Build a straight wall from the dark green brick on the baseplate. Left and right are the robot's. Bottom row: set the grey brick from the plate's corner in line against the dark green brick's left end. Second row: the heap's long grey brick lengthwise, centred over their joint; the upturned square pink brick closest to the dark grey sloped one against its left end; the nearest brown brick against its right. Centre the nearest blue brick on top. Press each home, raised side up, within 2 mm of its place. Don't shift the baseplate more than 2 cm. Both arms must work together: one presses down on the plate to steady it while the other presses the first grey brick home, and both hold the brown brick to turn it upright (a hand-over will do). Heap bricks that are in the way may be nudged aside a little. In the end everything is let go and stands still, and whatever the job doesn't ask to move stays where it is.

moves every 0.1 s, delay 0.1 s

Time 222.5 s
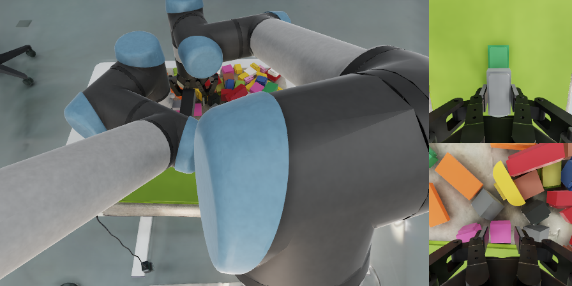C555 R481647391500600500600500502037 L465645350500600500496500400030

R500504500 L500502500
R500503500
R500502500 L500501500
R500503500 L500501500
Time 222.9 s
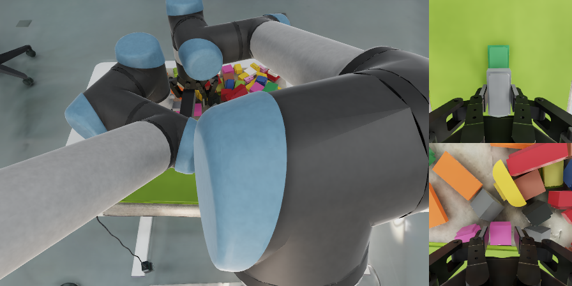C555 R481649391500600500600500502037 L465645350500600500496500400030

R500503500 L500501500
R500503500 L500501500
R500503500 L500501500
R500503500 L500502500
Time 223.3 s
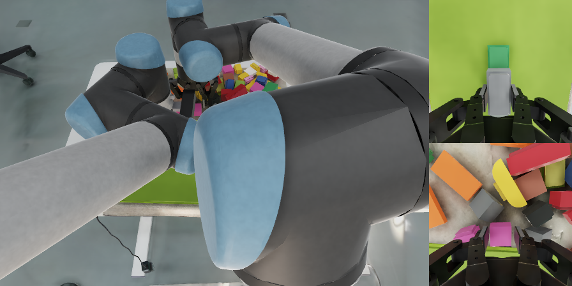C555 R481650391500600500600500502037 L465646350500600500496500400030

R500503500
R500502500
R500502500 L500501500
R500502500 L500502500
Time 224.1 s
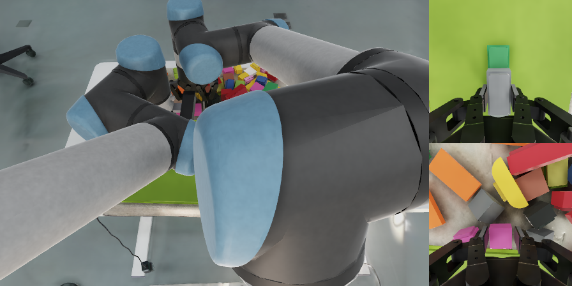C555 R481651391500600500600500502037 L465647350500600500496500400030

L500502500
L500502500
hold
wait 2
R500500500500499500463
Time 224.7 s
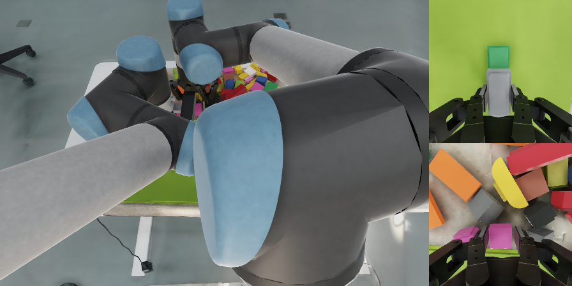C555 R481651391500600500600500502037 L465647350500600500496500400030

R500500500500499500463 L500502500
R500500500500499500465 L500502500
R500500500500500500471 L500502500
R500500500500500500471 L500501500
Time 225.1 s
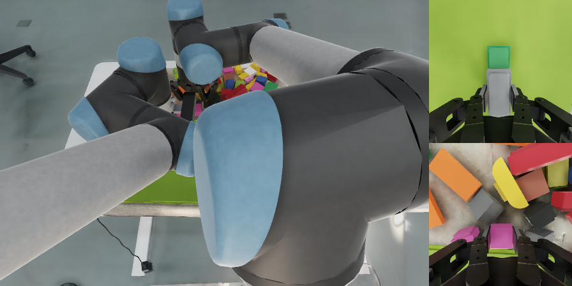C555 R481651391500600500600500503029 L465648350500600500496500400030

R500500500500500500471 L500501499
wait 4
L500501499
hold
L500502499
L500502499
L500502499
L500502499
L500502499
L500502499
L500502499
L500502499
L500502499
L500502499
L500502499
L500502499
L500502499
L500502499
L500502499
R500496500 L500501499500500501514
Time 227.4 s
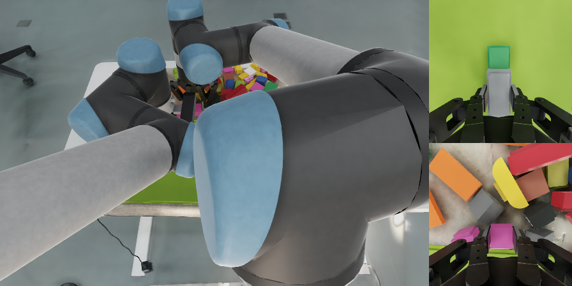C555 R481651391500600500600500503029 L465648350501600500496500400030

R500492500 L500501499500500501514
R500486500 L500501499500500501514
R500481501 L500500499500500500508
R501466499500499505490 L500492499
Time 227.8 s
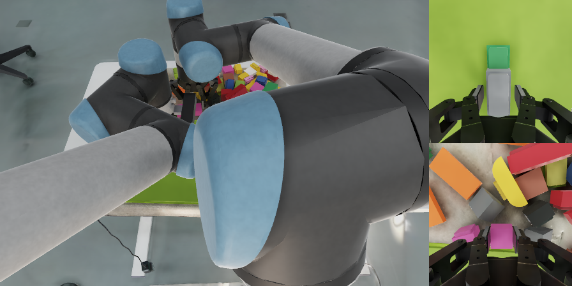C555 R481650391500600499600500503029 L465648350500600500496500400044

R503455497498499509490 L500483500
R505454493495497520490 L502471502500499497500
R507463490493497527490 L504464503501498494500
R509469488492496533490 L507462506503495484500
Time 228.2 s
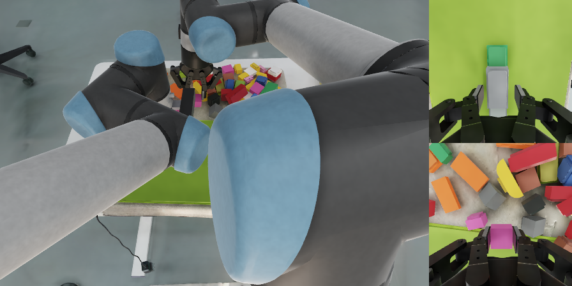C555 R482638389485599494599516505029 L465642350501600499496499400044

R509470487492496532490 L510465508505492475500
R510470487491496532490 L511467510506490469500
R510470486491496532490 L512468510506490469500
R510470486491496532490 L511468510506490469500
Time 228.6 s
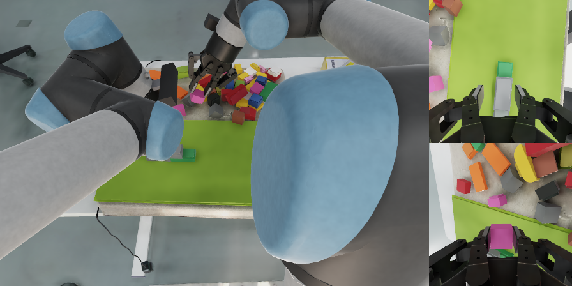C555 R485628384447583482584554506029 L469631352531595505506503400044

R510470486492496532490 L511468510506490469500
R511470486492496532490 L510467509506490469500
R511471487492496532490 L510468509506490469500
R510473489492496529490 L510469509506490470500
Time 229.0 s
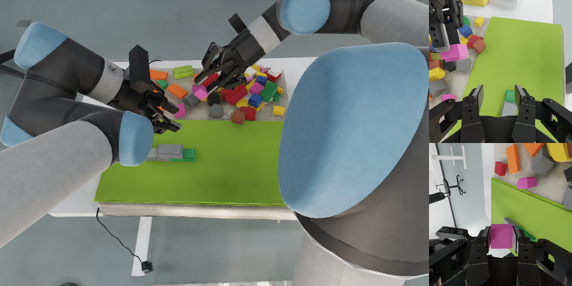C555 R488619378420553471555584502029 L473620355563575517520505402044

R510475491492497527490 L510470509505490470500
R510478492493497525490 L509472508504491473500
R510478492494497525490 L507474508504492474500
R509478491494497525490 L506477507504492477500
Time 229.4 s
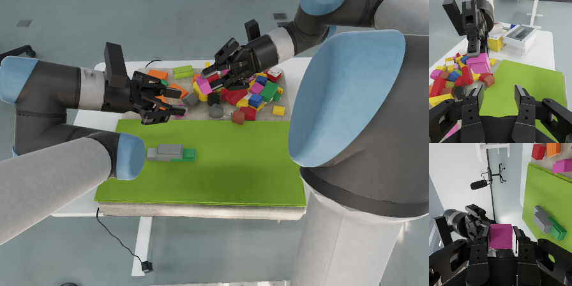C555 R491610374409519463523597494029 L477610358583547529533500406044

R510477490493497525490 L506479507504492478500
R508483493494498520490 L507482506503493480500
R507487495496498514490 L509484507503494481500
R504494499498499507490 L515490509502497488500
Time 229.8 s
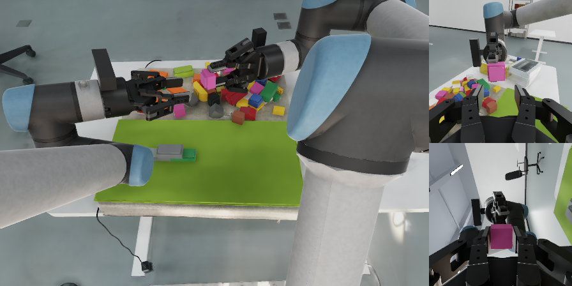C555 R494603370409490460495599487029 L479603361590521539541494409044

R502496500 L521494511501499495500
L519497510
L513498507
L506498504
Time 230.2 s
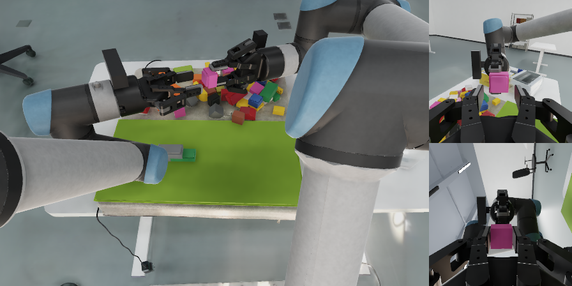C555 R494602370410485459490599486029 L486601364590515541542491410044

L503498502
L501497501
L501497501
L501497501
L501497501
L501498500
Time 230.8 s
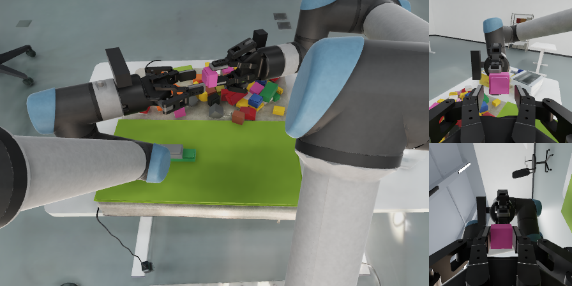C555 R494602370410485459490599486029 L486601364590515541542491410044

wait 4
L503499501501496501500
L506498503501493503500
L509499504501494503500
L509501505
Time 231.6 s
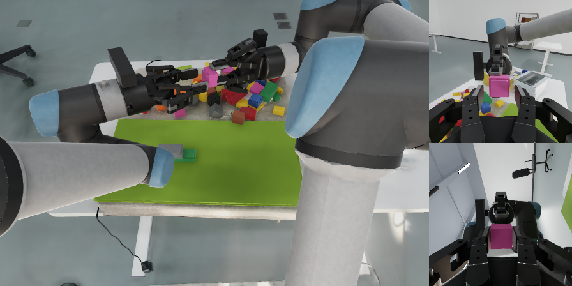C555 R494602370410485459490599486029 L488600365587516546548494412044

L509503505
L509503505
L507503504500500500494
L504503502500500500494
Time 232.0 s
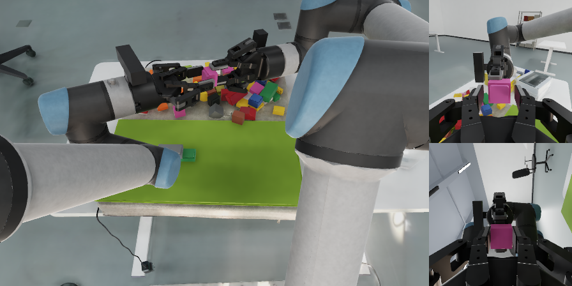C555 R494602370410485459490599486029 L491601367587516546548494412044

L501502501500500500495
hold
L500502501
L500502501
hold
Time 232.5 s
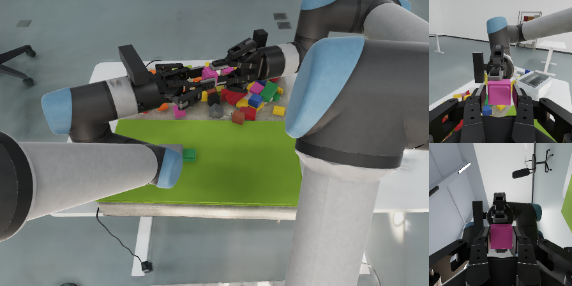C555 R494602370410485459490599486029 L492601367587516546548494412038

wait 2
L500501500500500500493
L501500500500500500493
L500500500500500500494
hold
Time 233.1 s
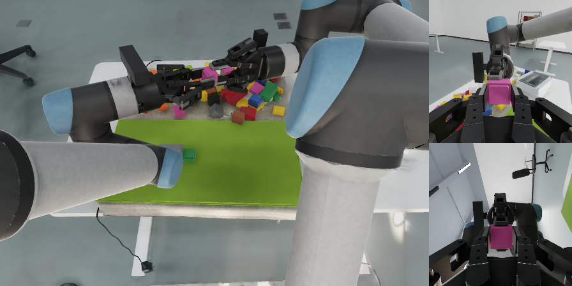C555 R494602370410485460490599486029 L492601367587516546548494412031

L500500500500500500469
L500500500500500500469
L500500500500500500470
hold
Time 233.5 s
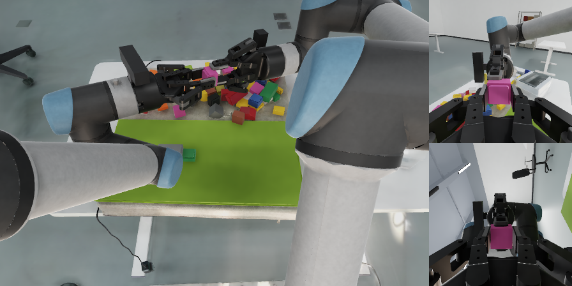C555 R494602370410485460490599486029 L492601367587516546548494412030

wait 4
R500500499500500500516
R500500499500500500516
R500500499500500500516
R500500500500500500510
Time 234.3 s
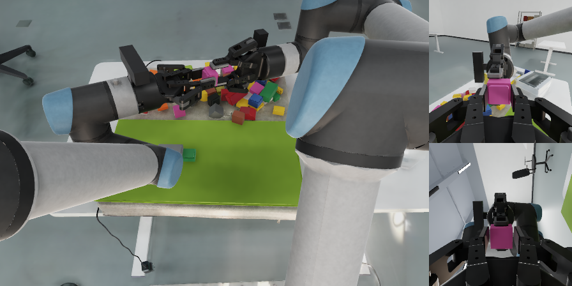C555 R494602370410485459490599486040 L492601367587516546548494412030

hold
hold
R508502504 L494499497
R515503508 L489498494
R520508510502503493494 L481502490499501505490
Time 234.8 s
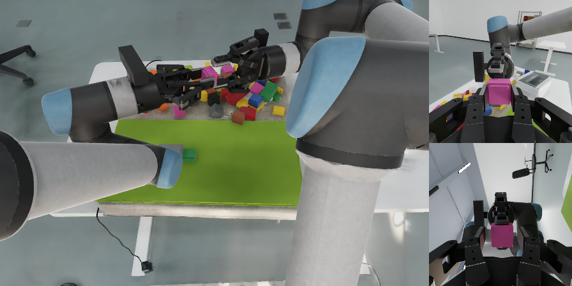C555 R497602371410486459490599486045 L490601366587516546548494412030

R519513510503505487494 L478505488498503510490
R513516507504509480494 L476512488496506517490
R506516505505510477500 L478515489496508521490
R502515503505511476500 L479519490495509524490
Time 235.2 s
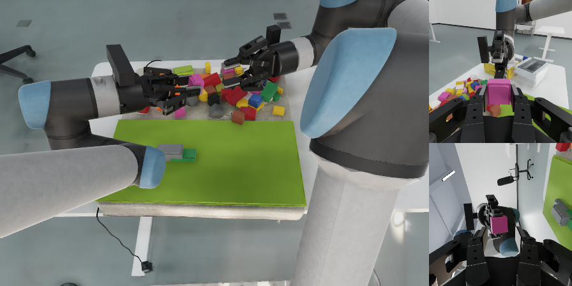C555 R501606373406503465507599490039 L483604363586530541544497410030

R502514503505510477500 L479518489496509524490
R502514502505510478500 L478520489495509525490
R501514502505510477500 L476520489495510527490
R501514502506511476500 L474522489494511530490
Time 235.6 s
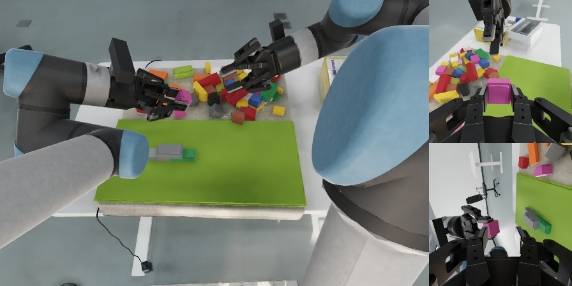C555 R502612374408533478535594494039 L476612360576559529533504406030

R502515502506511475500 L473523489494511531490
R502517501506512472500 L473524488494511532490
R502518501506513470500 L473523488494512532490
R502518501507513469500 L473523488494512532490
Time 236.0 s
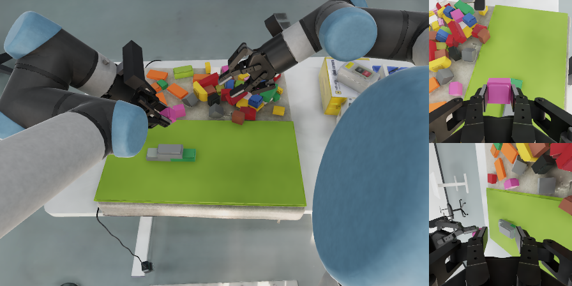C555 R502617374423563494563577494039 L465622356549586514518506402030

R502518501507513469500 L473523489494512531490
R502518502507513469500 L475523490494512531490
R502518501507514469500 L477522491493512531490
R503518501507513470500 L485524494496507520490
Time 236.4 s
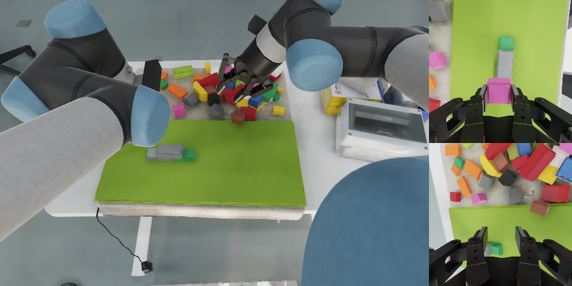C555 R503624375454588511587547486039 L455631352512599502501502400030

R503518501507513470500 L492526496499503508490
R503518501508513469500 L498522498
R503518501507513469500 L500515499
R503518501507513469500 L500507500
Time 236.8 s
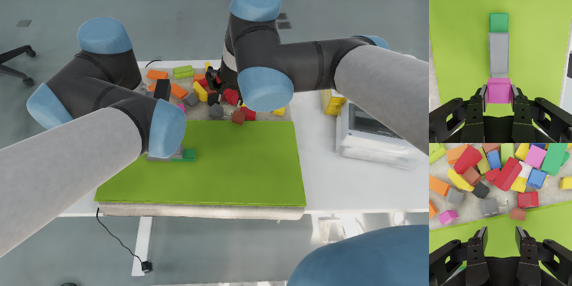C555 R504629375494597524596512474039 L452639351500600500496500400030

R504517502507513469500 L500503500
R504521504505509479500
R505526506503505488500
R505524506
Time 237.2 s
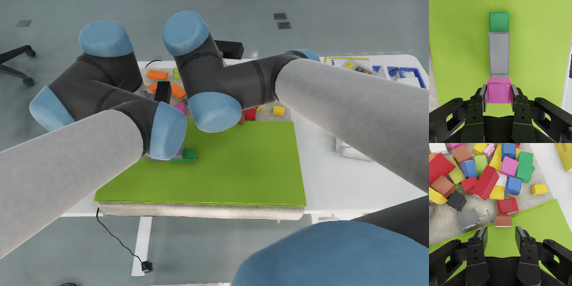C555 R506635376529591529590483460039 L452640351500600500496500400030

R504519504
R503511502
R501508501
R501505500
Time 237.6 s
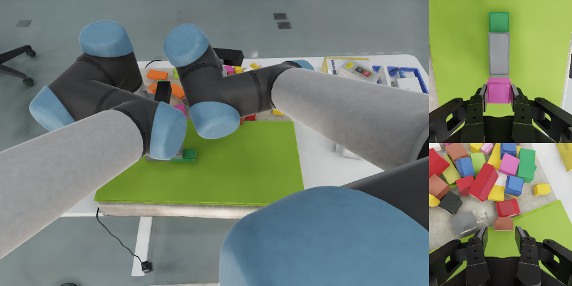C555 R507639377531590530590482460039 L452640351500600500496500400030

R501505500
R501505500
R500505500
R500503500
R500502500
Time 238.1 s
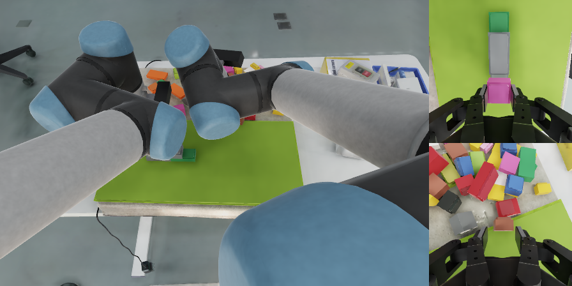C555 R507640377532590529590482460039 L452640351500600500496500400030

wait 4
R504503499502500507500 L499504500500500502490
R507506497505500514500 L498508500500500503490
R507505497506500514500 L498508500500500503490
R505504499504500509500 L500507500
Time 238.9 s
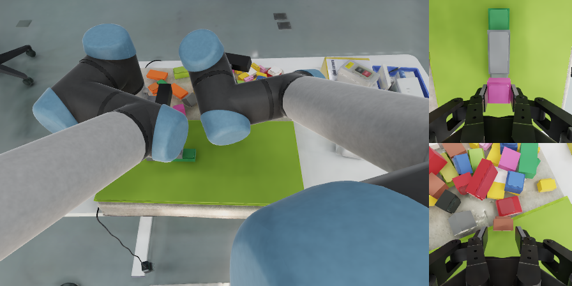C555 R509643376522592532591492459039 L452642351498600500496500400030

R504504502503500504500 L501506500
R504506502502500504500 L502507499
R502503501502500503500 L502504500
R502504501 L502503500
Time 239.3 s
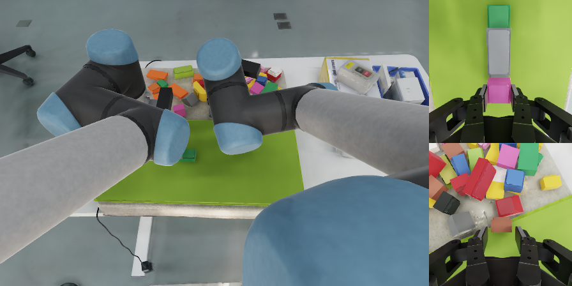C555 R510645376515592536591501459039 L451644350497600500496500400030

R501504502 L502502500
R501505503 L502502500
R501505503 L502502500
R501504503 L502502500
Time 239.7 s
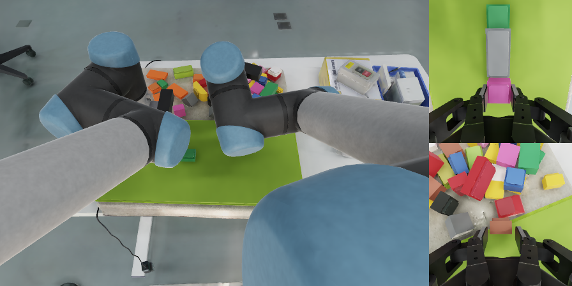C555 R510647377515592536591501459039 L452645350497600500496500400030

R501504502 L502502500
R501503502 L502501500
R501503502 L501501500
R501503502 L501501500
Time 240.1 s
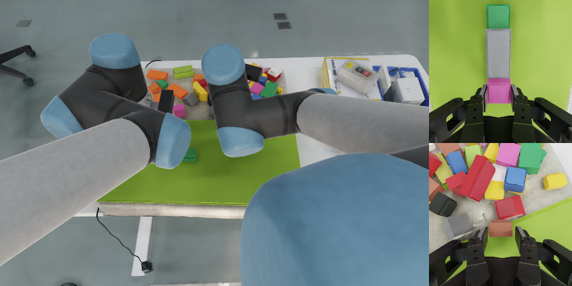C555 R511648378515592536591501459039 L452645350497600500496500400030

R500503502 L502501500
R501503502 L501501500
R501502501 L501501500
R501502501
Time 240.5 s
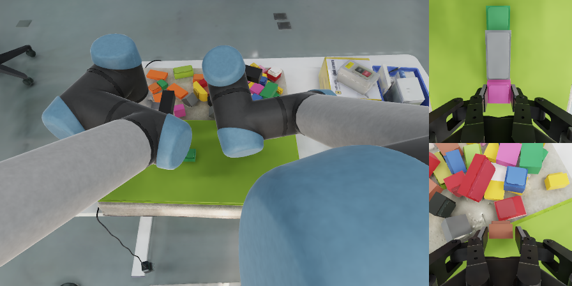C555 R511650378515592536591501459039 L452646350497600500496500400030

R500502501
R500502501 L500501500
R500502501
R500502501 L500502500
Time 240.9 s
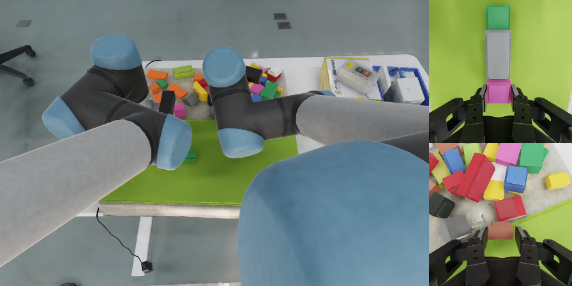C555 R511650378515592536591501459039 L452646350497600500496500400030

R501502502
R501502501
L500502500
L500503500
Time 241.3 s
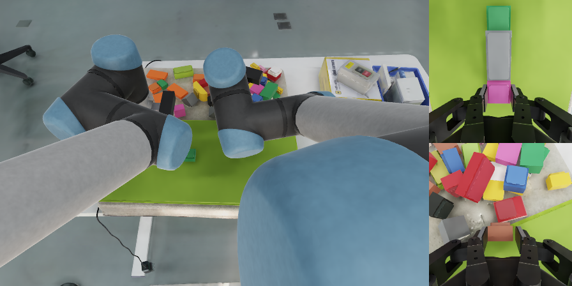C555 R511651379515592536591501459039 L452646351497600501496500400030

L500503500
R500499501 L500503499
L500502499
hold
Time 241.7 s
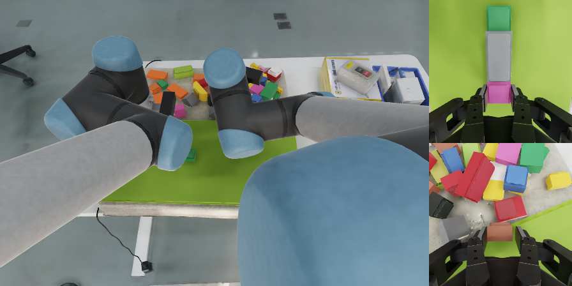C555 R511651379515592536591501459039 L452647351497600500496500400030

hold
hold
R500499500500500500461 L500501499
R500499500500500500461 L499501499
R500499500500500500463 L499502500
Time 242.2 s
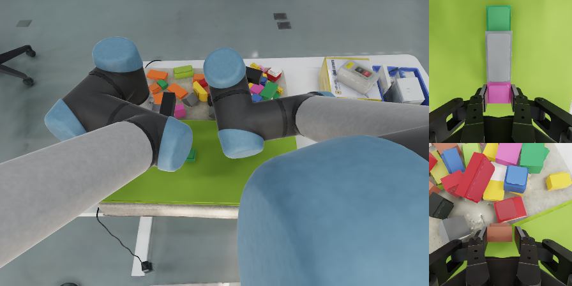C555 R511651379515592536591501459034 L452647350497600500496500400030

R500499500500500500470
R500499500500500500470 L500502500
R500499500500500500470 L499502499
L499502499
L499502499
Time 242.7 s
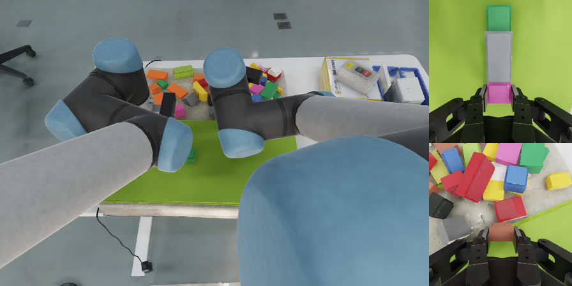C555 R511651379515592536591501459030 L452647351497600501496501400030

L499502499
L499502499
L499502499
L499502499
L499502499
L499502499
L499502499
L499502499
L499502499
L499502499
L499502499
L499502499
L500502499
L500502499
L500502499
L499502499
L499502499
L500502499
L500502499
L499502499
L499502499
L500502499
L500502499
L499502499
L499502499
L500502499
L500502499
L499502499
R500497499 L499502499499501500514
R500493498 L500501499499501500514
R500487496 L500501498499500500514
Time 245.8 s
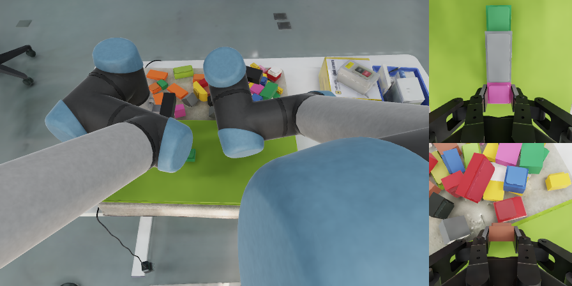C555 R511650378515592536591501459030 L452647351497600501495500400033

R499484495 L500500499500499500508
R496471492503496500490 L499492500
R493461489506492501490 L500484500
R488461489513484502490 L503471503498499499500
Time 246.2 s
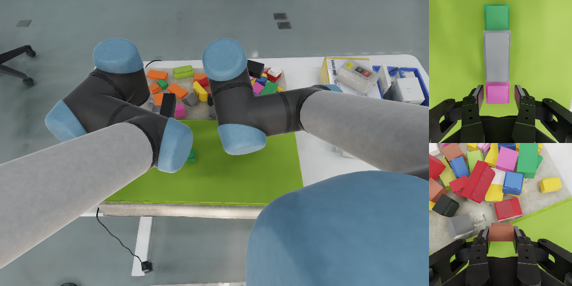C555 R511642377514591538592502461030 L452647350497600500496500400044

R484469491518478503490 L506463506496497498500
R482476492521473503490 L517457517489490496500
R482475493521473503490 L526457525483484494500
R481476492521473503490 L533457532478480492500
